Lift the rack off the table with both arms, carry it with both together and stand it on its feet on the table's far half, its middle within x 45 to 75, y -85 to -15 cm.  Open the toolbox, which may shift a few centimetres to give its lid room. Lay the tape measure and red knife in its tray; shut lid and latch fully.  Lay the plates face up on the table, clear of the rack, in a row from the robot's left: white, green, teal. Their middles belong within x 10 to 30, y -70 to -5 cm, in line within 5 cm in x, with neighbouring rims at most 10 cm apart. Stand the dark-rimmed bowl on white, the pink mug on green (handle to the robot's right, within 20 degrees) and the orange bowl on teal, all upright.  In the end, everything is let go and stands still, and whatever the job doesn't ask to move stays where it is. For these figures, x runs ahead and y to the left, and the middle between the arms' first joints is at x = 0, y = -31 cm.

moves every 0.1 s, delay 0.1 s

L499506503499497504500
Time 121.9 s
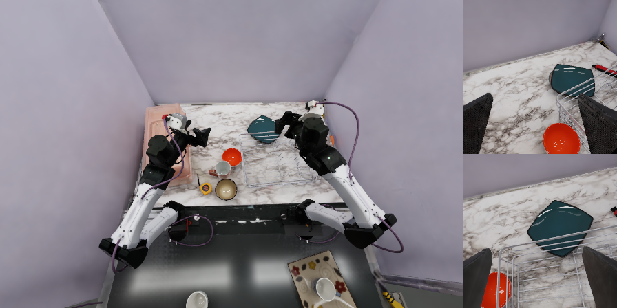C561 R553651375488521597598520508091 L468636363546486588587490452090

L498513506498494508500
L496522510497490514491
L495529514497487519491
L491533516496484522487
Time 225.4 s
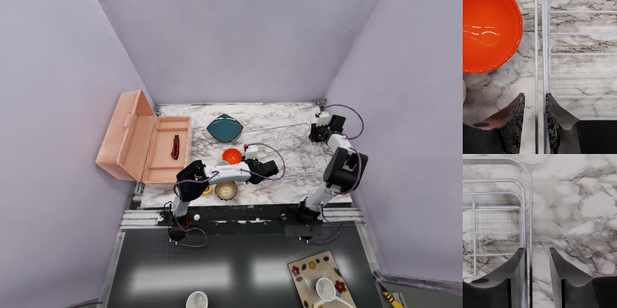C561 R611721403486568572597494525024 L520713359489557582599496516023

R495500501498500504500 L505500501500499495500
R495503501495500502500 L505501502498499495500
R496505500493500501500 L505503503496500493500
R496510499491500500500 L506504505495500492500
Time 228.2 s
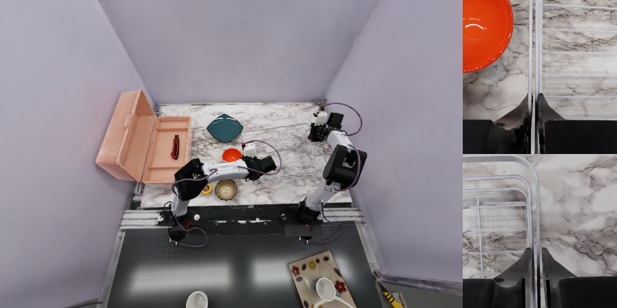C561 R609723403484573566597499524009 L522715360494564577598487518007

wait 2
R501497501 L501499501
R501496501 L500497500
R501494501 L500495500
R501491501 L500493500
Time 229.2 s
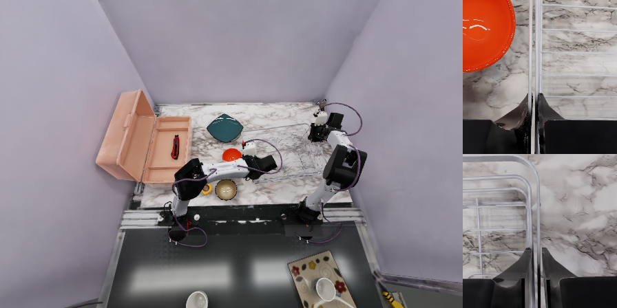C561 R609723402484574566597500525009 L521714360493564576598489518007

R502480503 L502489502
R502480503 L502490502502500498500
R502480504 L502492503503500498500
R502481504 L502493503503500498500
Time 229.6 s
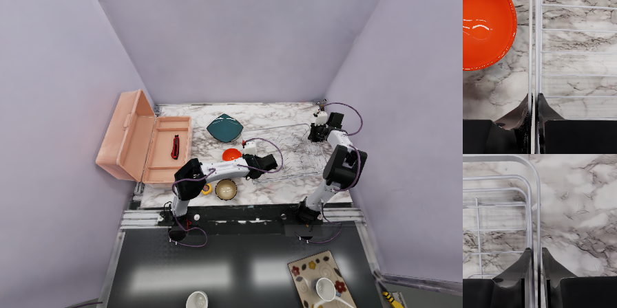C561 R609723402484574565597500525010 L521712360493565576598490518007

R502481504 L502493503503500498500
R502481504 L502493503503500498500
R502482504 L502493503503500498500
R502487504 L501495503
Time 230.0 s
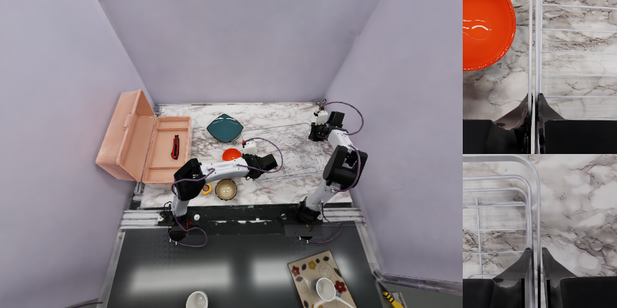C561 R610720402485574565597499525010 L522711360494565576598488518007

R501494503 L500498502
R500498503
R500500502
R500501502
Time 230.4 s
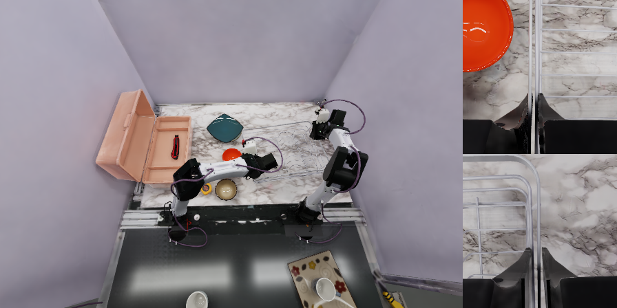C561 R610718402485574566597498525010 L522710360495564577598487517007

R500500502
R500500502
R499500502
R499501502
R499501502
hold
L500502500
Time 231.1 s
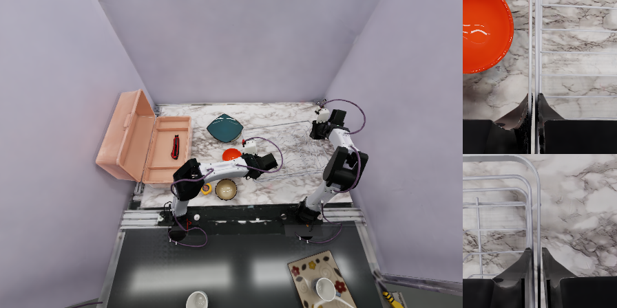C561 R610717403485573567597498525010 L522710360494563577598487517007

L500502500
R501502500 L499502500
R503498502 L501498503
R505495504 L503495506
R508490507499501500500 L506490510499501500500
R509489509 L507486514
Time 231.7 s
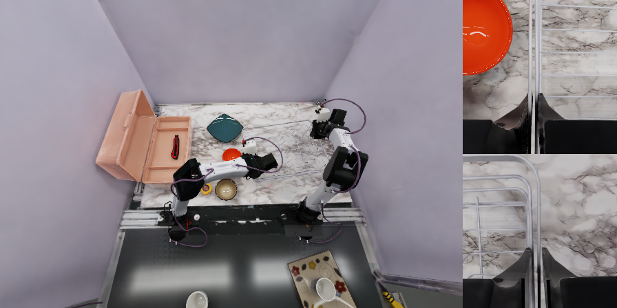C561 R610716404485572567597497525010 L522709361495562578598487517007

R512493511498503501500 L509487519498503501500
R514501511496503501500 L510492521497504502500
R517509512495504501500 L512500525496505502500
R519513512494505501500 L514505527495506502500
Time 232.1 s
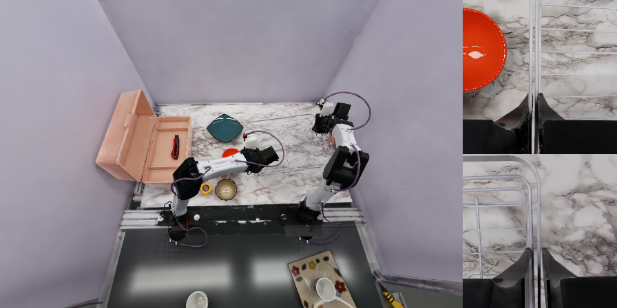C561 R612709409485570570597497524010 L524703367496560580598485516006

R521515511494506500500 L514508530494507501500
R522515511494506500500 L515509531494507501500
R522514511494507500500 L515510531495507501500
R522513512495506500500 L516510532495507501500
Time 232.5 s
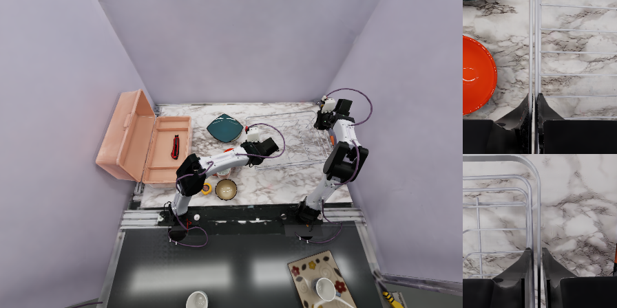C561 R616709415487570570598498520010 L526702377498560580598486512006

R521513511495506500500 L515511531495507501500
R520514511495506500500 L514512531495507501500
R519515511495506500500 L513513530495507500500
R517515511495506500500 L512514530495507500500
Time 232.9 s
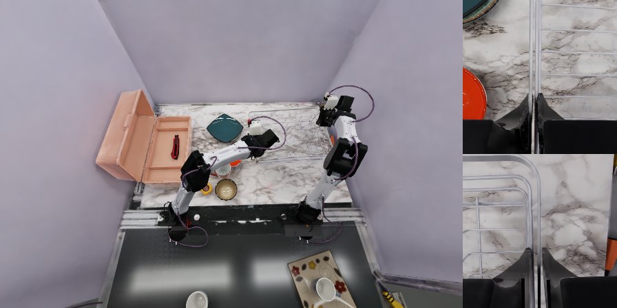C561 R620709420489570571599498517010 L529702385501560580599487509006

R517515511495506500500 L512514530495507500500
R516515512495506500500 L512514530495507500500
R516514512495506499500 L512514531495507500500
R516514512495506499500 L512515530495507500500
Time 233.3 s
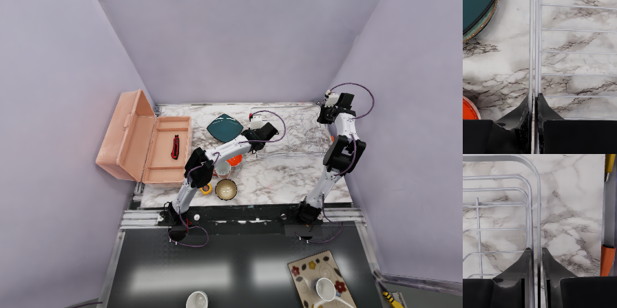C561 R623710426492570571599498513010 L531703394503561579599487506006

R516515512495506499500 L512516530495507500500
R515517512495506500500 L511517529495507500500
R513519509495505500500 L510518525495507500500
R511521507495505500500 L509520522495506500500
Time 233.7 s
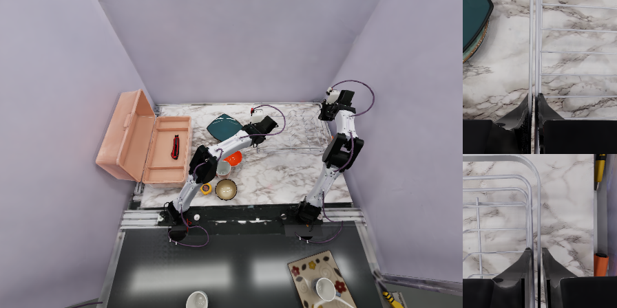C561 R626711431494570571599498510010 L533704402506561579599487503006

R510522505495504500500 L508521518495506500500
R509522506495504500500 L508522518495505499500
R508522506495504500500 L507523517495505499500
R508523506495504500500 L507523517496505499500
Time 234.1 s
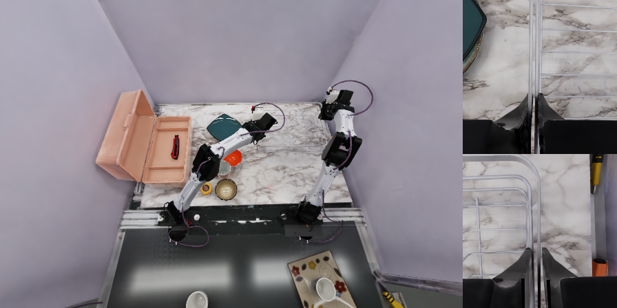C561 R628714434496571571600498508010 L534706407507561579599488500007

R507520503496503500500 L506521514496505499500
R506520502496503500500 L505520511496505499500
R506520501496503500500 L504519510496504500500
R504517501497503500500 L504517509497504500500
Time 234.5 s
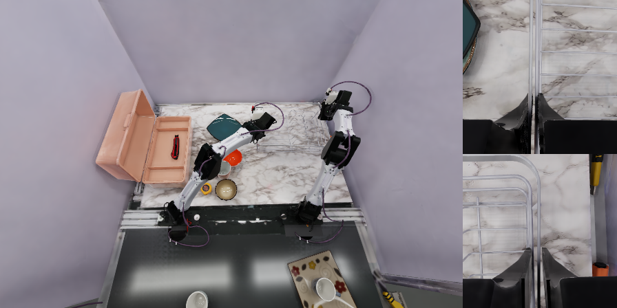C561 R629717435496572570600498507009 L535709410509562578599487499007

R504519501497503500500 L504519508497504500500
R504520500497502499500 L504520506497504499500
R504520499497502499500 L504520506497503500500
R504523499497502499500 L504524505497503499500
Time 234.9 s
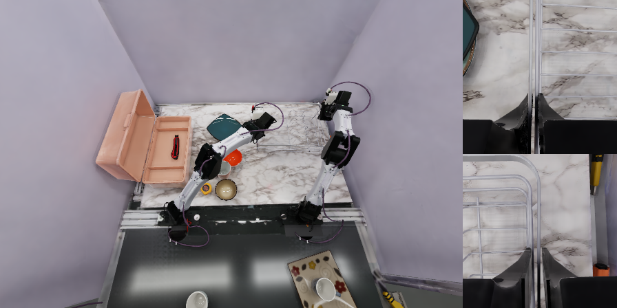C561 R629717436497571570600498506009 L535710411509562578599487499007

R504526498496502500500 L503526504496503500500
R504527498496502500500 L503526504496503500500
R503525497496502500500 L503524503496503500500
R503525497496502500500 L502523502496503500500
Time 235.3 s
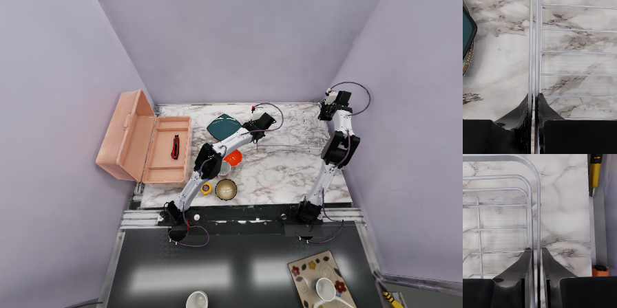C561 R629718436497571570600498506009 L535711411509561578599487499007

R502525497496502500517 L502523502496503500520
R503523497496502500517 L502521502496503500520
R502523497496502501515 L503519502496503499516
R499525493494502503500 L505518501495502498500
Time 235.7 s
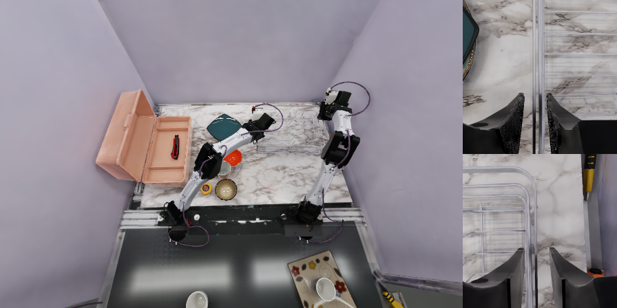C561 R631717438501569573600494505025 L534712412508561579599489498025

R496527491493501504500 L507518499495502497500
R495523491493501504500 L508516496496502498500
R496517493495501503500 L508506496497502497500
R497508496497501503500 L506503497498501498500
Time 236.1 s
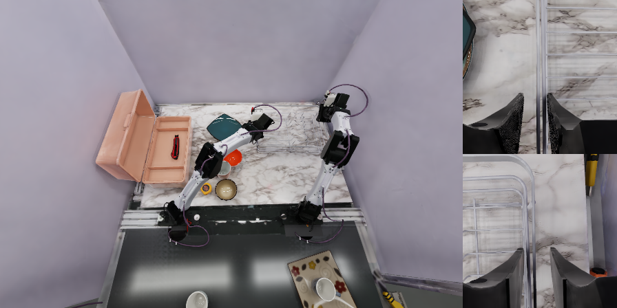C561 R631723437500572570600495505025 L535716413510563577599489497025

R498501496498501502500 L504503497
R498498498 L503502498
R498498499 L502502498
R499497500 L501502498
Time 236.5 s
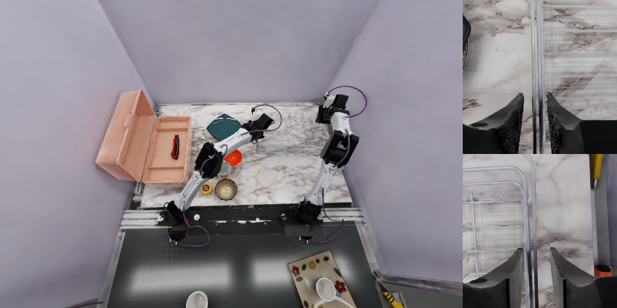C561 R630725435499574568600497504025 L536716413512564576599487496025

R500496501 L500502498
R500496502 L499502498
R500496502 L499502498
R501496501 L498502498
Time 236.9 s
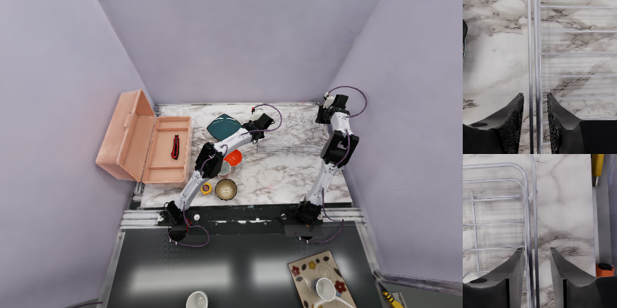C561 R630725435499574567600497504026 L536716413512564576599486496025

R501496501 L498502498
R501496502 L497502499
R500496502 L497502499
R501496502 L497502499
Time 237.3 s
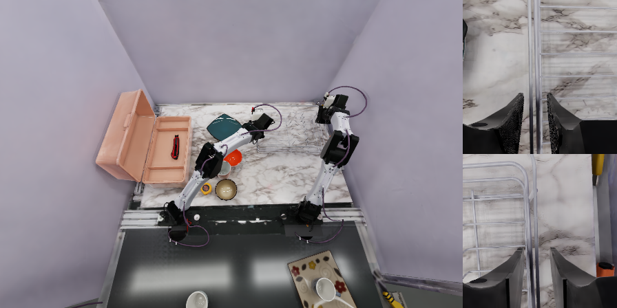C561 R630725435499574567600498504026 L536716413512564576599486496025

R501497502 L498502499
R501498501 L498502499
R500498501 L497502499
L498502499
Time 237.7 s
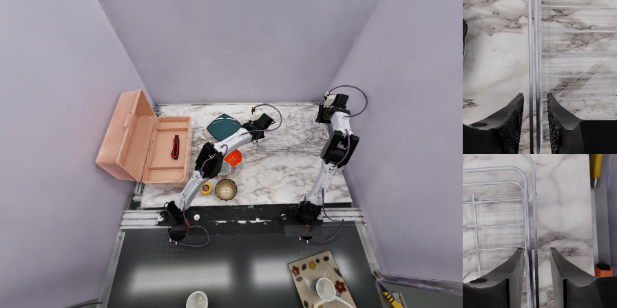C561 R630724435499573568600497504026 L536716413512564576599486497025

L498502499
R500487497 L496489496
R500474494 L495477494
R499460491 L493464491
R499448488 L495449491
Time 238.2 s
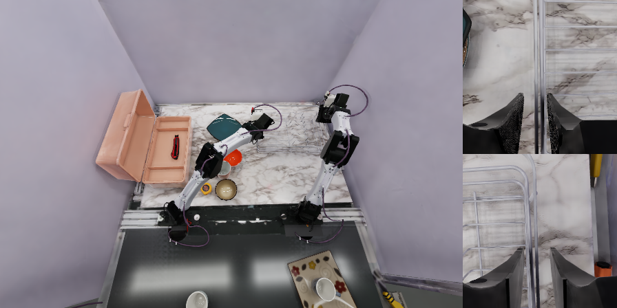C561 R630721435499574567600498504026 L534717411509567573599490497025

R492445480500499500500 L494437493504500497500
R485444472499498500500 L490432493504501496500
R476449465497498500500 L479439493503502497500
R468454463497497500500 L470439493502504498500
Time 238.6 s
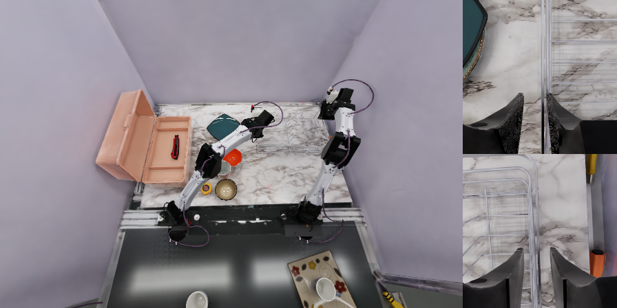C561 R629712432499575566600498504026 L532711408507570571600493497025

R465465460496497500500 L466436493503506497500
R468481465494497500500 L467440498504505496500
R467489465493497500500 L462446500504505497500
R469492465492497500500 L461453499503505498500
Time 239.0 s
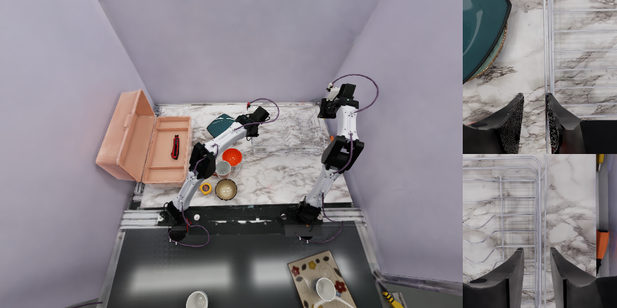C561 R620700423496576565600498508026 L523703405507573568600495495025

R466492459491498500500 L459457494501507499500
R471488465494498500500 L469458495502507498500
R470486464495498500507 L469459493502508497500
R469489463494498500507 L468461491502508498500
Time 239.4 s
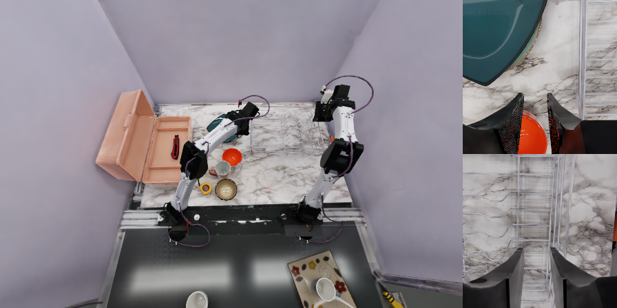C561 R611700415494580559599499511026 L512701404506577564600499492025

R465494459492498500505 L462465487500509499500
R470496465492499500500 L468464491502507497500
R469497465492498500500 L468465490502508497500
R469498464491499500500 L468468487502509497500
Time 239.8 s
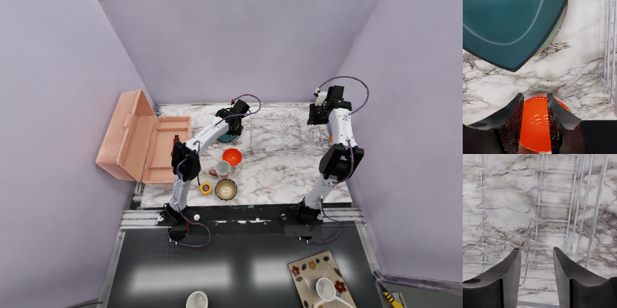C561 R601697406491583555599500515032 L500699400506581559599501487025

R465501459489498500500 L464471483500510499500
R469500464491498500500 L470471487502508498500
R468499465491498500505 L470471487502508498500
R468500465490499500505 L470474484501509498500
